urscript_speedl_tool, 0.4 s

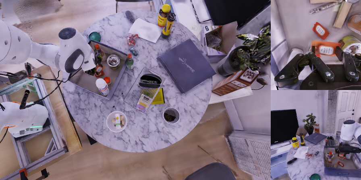R -227 834 321, 11 99 -6, 43 1 90, 54. Camera 942, 0 98 22, 100 0 0

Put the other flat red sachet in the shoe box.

speedl(in_tool([0.012, -0.002, 0.108, 0.01, 0.02, -0.01]), a=5)
rq_move(214)
